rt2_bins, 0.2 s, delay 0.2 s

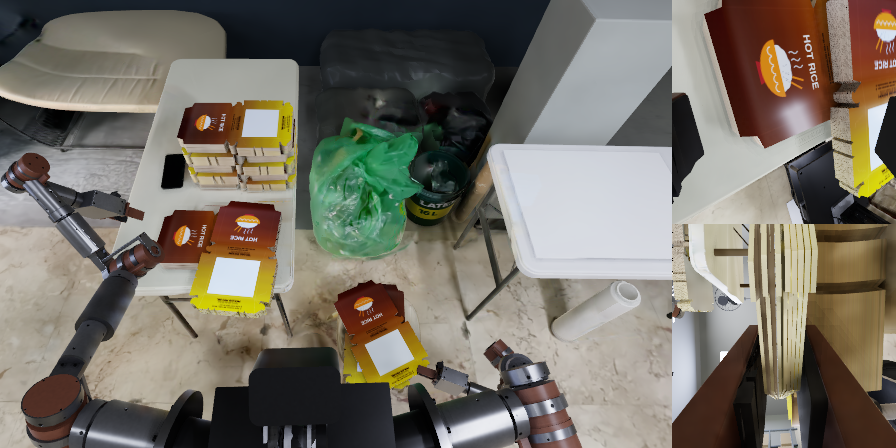R 223 -373 -249, 39 92 -6, -2 -6 -100, 11. L 574 524 208, 20 -54 -81, -25 -83 50, 72. Camera -89 -33 1169, 55 -4 -84, -3 -100 2

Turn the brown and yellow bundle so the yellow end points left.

0 129 127 127 127 129 127 123 128 128 128 128 128 128 0
